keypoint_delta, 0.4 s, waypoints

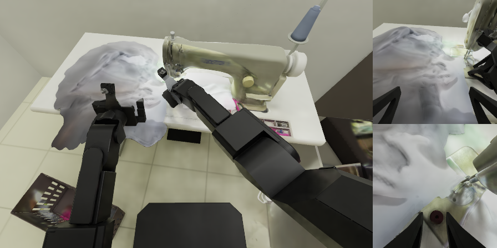R -60 543 455, -34 76 56, 72 -17 67, 31. L -195 438 337, 3 37 93, 100 -2 -2, 99. Base. Camera 580, 0 87 50, 100 0 0

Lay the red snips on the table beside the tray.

R527482471506498513523500506 L500500500
